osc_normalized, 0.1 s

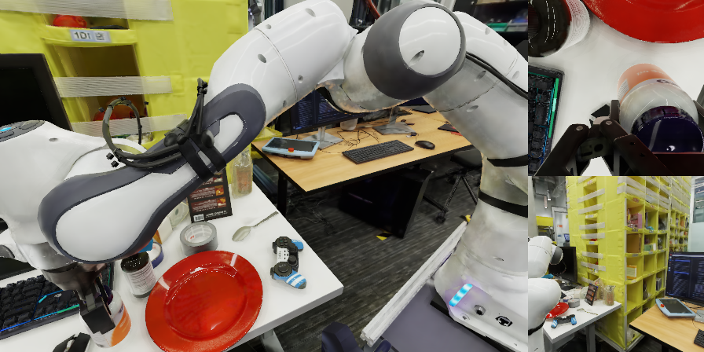R 638 -400 106, 0 -3 -100, 0 100 -3, 63. Camera 579 -16 533, -55 -68 -49, -78 63 0

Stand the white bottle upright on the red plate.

[-0.160, 0.012, -0.017, 0.000, -0.007, 0.063, 0.47]
